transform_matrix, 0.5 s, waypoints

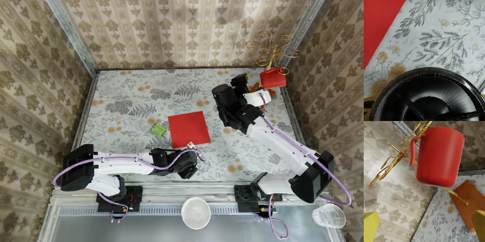R 333 -250 323, 76 -63 -17, -55 -47 -69, 92. L 118 -3 73, 33 -41 -85, -78 -63 0, 61. Camera -160 6 933, 50 2 -87, 0 -100 -2
right matrix: -0.354 -0.546 0.759 0.333 -0.616 -0.474 -0.629 -0.250 0.704 -0.690 -0.168 0.323; gripper: 0.092
left matrix: 0.538 -0.776 0.329 0.118 -0.662 -0.630 -0.406 -0.003 0.523 0.001 -0.853 0.073; gripper: 0.061

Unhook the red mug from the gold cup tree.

right matrix: -0.403 -0.588 0.702 0.350 -0.582 -0.427 -0.692 -0.263 0.707 -0.687 -0.169 0.311; gripper: 0.093
left matrix: 0.537 -0.777 0.328 0.119 -0.664 -0.630 -0.403 -0.003 0.520 -0.002 -0.854 0.112; gripper: 0.055
